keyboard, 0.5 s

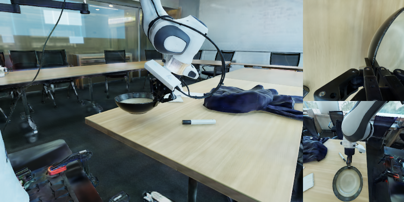R 15 230 717, -39 87 29, -69 -49 54, 7. Camera 321, 0 29 96, 100 0 0

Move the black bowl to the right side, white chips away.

> d29 s10 q13 x7
